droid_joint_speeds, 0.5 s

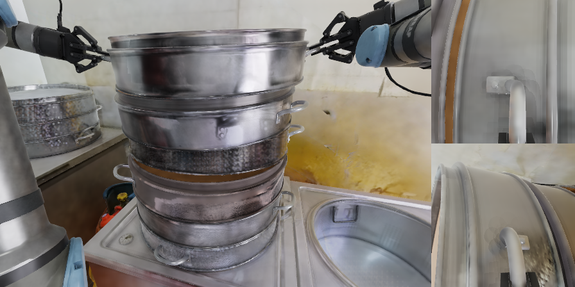R joints -77 -113 -78 -19 138 50, 721 -120 587, 42 84 -34, 12 -42 -90, 12. L joints -39 -110 -63 -157 30 69, 580 479 566, 42 -88 -23, 1 -25 97, 11. Camera 9 -24 581, 88 25 -40, 27 -96 0

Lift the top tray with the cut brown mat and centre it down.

[0.00, 0.01, 0.03, -0.03, 0.00, 0.01, 1.00, 0.00, -0.01, 0.04, -0.04, 0.00, 0.00, 1.00]
